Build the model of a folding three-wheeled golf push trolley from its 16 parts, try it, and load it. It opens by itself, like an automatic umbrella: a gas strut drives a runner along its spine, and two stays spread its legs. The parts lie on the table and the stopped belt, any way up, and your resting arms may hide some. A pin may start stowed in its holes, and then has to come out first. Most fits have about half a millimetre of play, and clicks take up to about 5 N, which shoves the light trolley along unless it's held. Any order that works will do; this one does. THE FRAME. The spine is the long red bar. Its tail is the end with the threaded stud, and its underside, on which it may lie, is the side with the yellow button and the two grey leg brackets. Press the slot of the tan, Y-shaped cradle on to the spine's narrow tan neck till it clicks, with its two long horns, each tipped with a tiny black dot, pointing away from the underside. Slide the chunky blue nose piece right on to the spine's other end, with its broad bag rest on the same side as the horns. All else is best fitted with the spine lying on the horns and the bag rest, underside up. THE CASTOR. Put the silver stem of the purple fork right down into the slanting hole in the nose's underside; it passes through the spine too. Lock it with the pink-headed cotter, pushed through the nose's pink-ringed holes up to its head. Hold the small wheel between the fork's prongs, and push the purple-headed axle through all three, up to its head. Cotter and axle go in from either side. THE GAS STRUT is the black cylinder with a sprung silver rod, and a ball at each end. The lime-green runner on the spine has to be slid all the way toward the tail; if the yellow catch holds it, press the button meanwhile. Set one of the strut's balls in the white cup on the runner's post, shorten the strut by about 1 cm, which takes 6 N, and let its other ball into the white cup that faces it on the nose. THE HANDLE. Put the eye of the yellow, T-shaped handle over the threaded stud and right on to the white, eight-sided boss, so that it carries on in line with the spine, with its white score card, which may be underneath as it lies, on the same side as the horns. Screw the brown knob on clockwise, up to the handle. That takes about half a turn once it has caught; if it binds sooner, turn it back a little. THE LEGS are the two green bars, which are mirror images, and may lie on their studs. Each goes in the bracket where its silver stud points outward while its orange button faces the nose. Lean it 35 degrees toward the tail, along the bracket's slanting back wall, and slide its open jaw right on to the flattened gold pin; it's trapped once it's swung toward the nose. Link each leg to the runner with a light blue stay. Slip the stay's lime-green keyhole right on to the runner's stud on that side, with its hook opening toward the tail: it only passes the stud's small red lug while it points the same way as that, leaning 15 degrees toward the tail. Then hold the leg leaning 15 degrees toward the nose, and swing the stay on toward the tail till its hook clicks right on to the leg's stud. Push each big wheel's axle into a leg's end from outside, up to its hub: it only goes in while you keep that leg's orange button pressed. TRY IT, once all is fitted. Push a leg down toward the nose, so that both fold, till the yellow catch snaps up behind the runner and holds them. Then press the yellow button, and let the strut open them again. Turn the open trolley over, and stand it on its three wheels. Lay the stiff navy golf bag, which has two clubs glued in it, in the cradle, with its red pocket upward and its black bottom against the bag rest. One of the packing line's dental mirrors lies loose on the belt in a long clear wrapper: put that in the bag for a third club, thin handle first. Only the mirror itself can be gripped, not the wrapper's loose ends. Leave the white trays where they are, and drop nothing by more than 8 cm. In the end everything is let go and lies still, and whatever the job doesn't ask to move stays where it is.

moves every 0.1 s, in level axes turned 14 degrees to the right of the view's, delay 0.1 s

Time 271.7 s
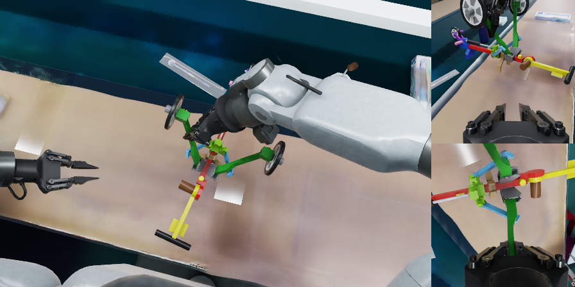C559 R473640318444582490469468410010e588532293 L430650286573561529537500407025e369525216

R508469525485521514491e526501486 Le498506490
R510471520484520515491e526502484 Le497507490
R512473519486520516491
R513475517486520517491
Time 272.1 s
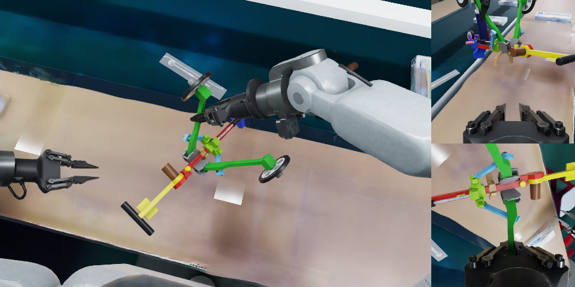C559 R476630325429569490456445429010e597533289 L430650286573561529537500407025e369527214

R514477511485519518491
R514479508485519520491
R514480507486519520491e532521477
R516482505486518521491e529522477 Le498505493
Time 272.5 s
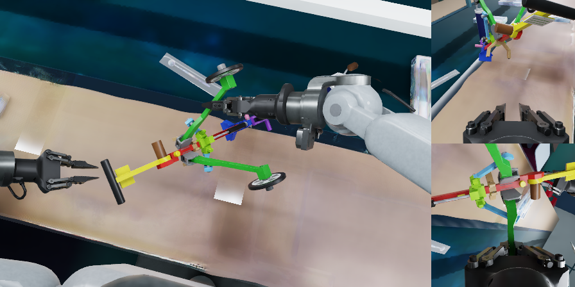C559 R482621332411546503457420459010e612542280 L430650286573562529537500407025e368527213

R516482503486517522491 Le498505492
R517485501486516522491
R517486500487515522491
R518487499486515523491 L499487500500501498500
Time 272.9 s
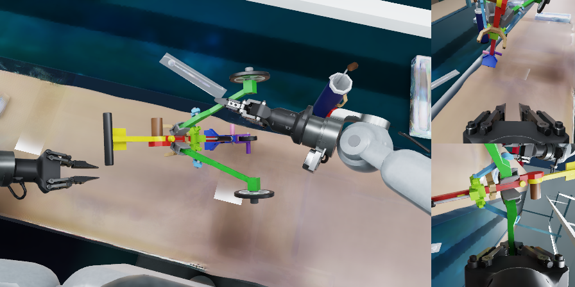C559 R489615333404520520477404484010e622552272 L430650286573561529537500407025e368528212

R518489498486514524491 L498475499500503495500
R518491495486512525491 L505465507500508488500
R518493495486512525491 L516460513499513482500
R517494495485511524491 L527462521499515479500e477556510
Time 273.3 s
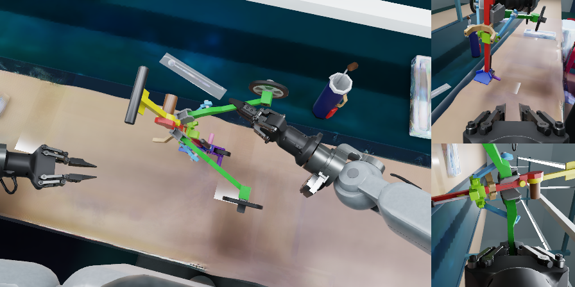C559 R496612333408493538509401504010e627562267 L434639285584551520527493404025e367531212

R517494493485509525491 L532465525497514478500e476572516
R517493493485508525491 L541465531495511476500
R516496492484507525491 L545466534494508476500
R514495491484505526491 L548468534494503480500
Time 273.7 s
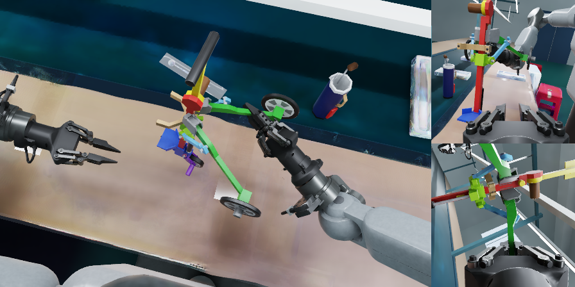C559 R504610332420473554544413521010e628572266 L451624294598520500504480402025e360559219

R513497491484504525491 L549471533493499484500
R513497492489503518491 L545479524496499491500
R513497492493501511491e506511487 L541486514500500497500
R508495496497500505491e507506487 L531490506
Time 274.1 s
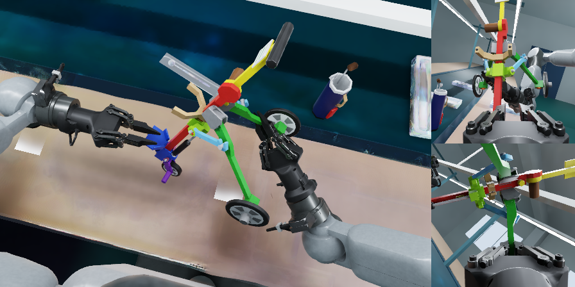C559 R510611328433463564567434532010e627579267 L470615305600502500500472404025e361583227

R505495499 L523494501e505518505
R501494500 L512498500e503512502
R499494500 L504497500
R499493500
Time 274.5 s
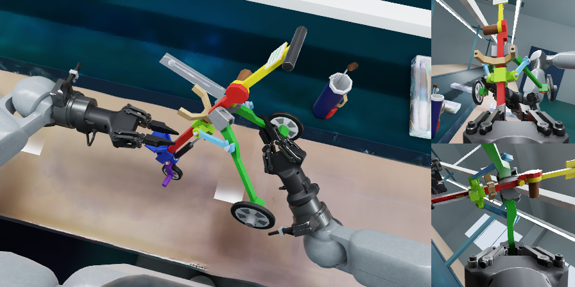C559 R512611328434464566569435533010e628580264 L478613306600502499500473404025e362589230

R500494500
R500495499
R500497500
R500498500
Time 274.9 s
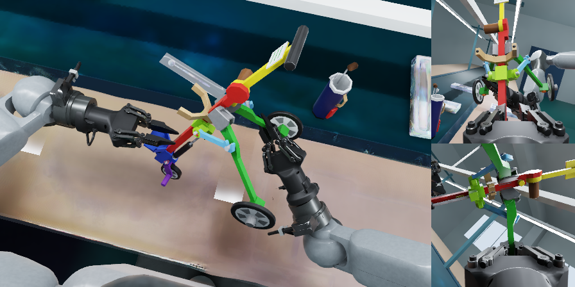C559 R512610328434463565569436533010e628580264 L478613306600502499500473404025e362589230

hold
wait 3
L502501505497503498505
L502502510495507495505
L502503515494507494505
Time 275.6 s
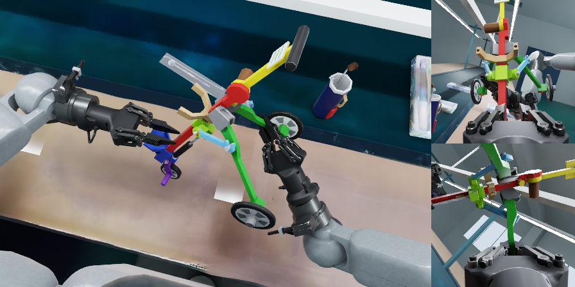C559 R512610328434462565569436533010e628580264 L478613306600500495495470405027e364593232

L501503517494506495500
L506501511497503498500
L510500505
L514499499
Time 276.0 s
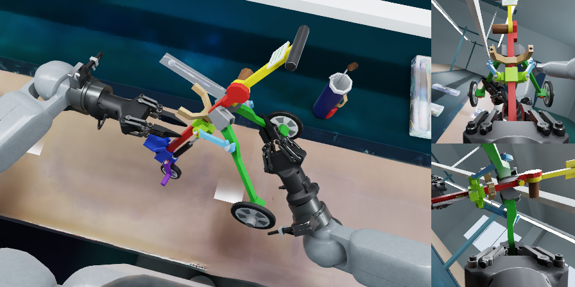C559 R512610328434462565569436533010e628580264 L480613310599494488487465407030e369603240

L515499497
L513499498
L509499499
L508499499
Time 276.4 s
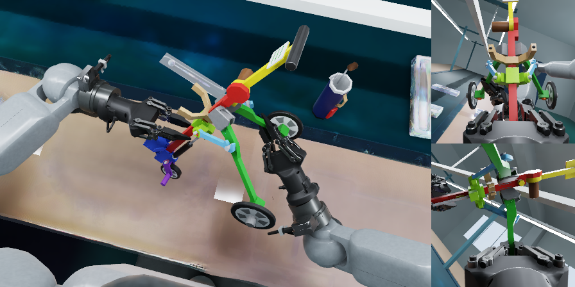C559 R512609328434462565569436533010e628580264 L485613310599494488487465407030e370604241

L507499499
L507499499
L506500499
L506500499
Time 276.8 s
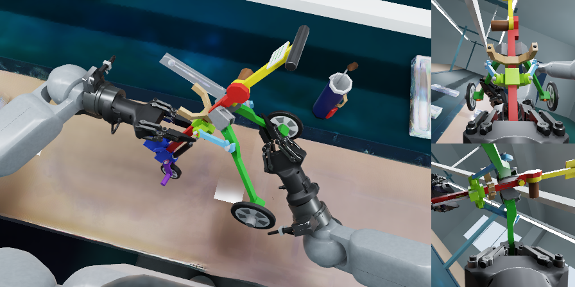C559 R512609328434462565569436533010e628580264 L488612309599494488487465407030e371605242

L506500499
L505499500
L502499500500500500477
L500500500500500500477
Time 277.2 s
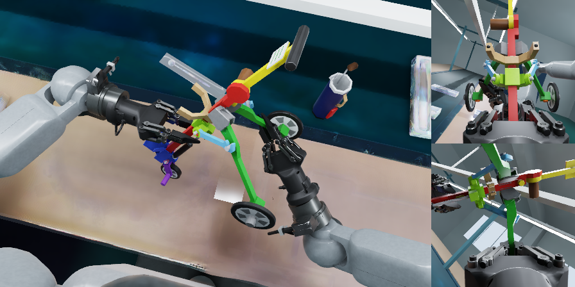C559 R512609328434462565569436533010e628580264 L490612309599494488487465407026e371606242

L500500500500500500485
L500500500500500500494
L500500500500500500494
L500500500500500500494
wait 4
R500500500500500500515
R500500500500500500515
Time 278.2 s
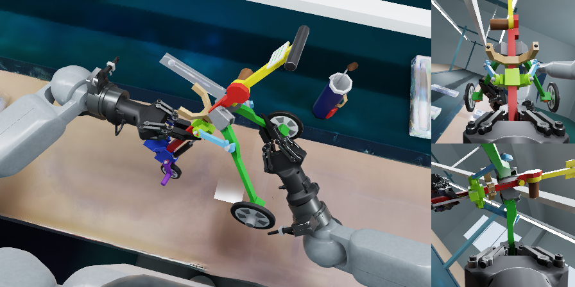C559 R512609328434462565570436533011e628580264 L490612309599494488487465407014e371606242

R499501500500500500512
R500504500 L500498501
R500504500 L500498501
R500504500 L500498501
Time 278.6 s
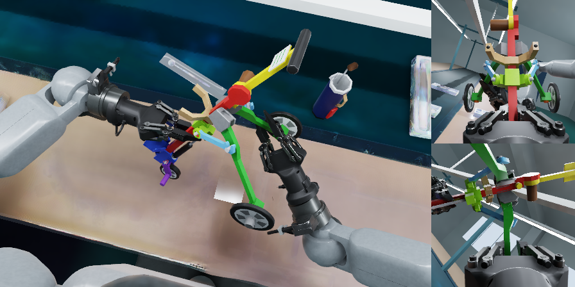C559 R512608328435461565570437533024e628580264 L490613309599495488487464408014e371606242

R500503500 L500498501
R509507491 L500498500
R517512483
R521514483
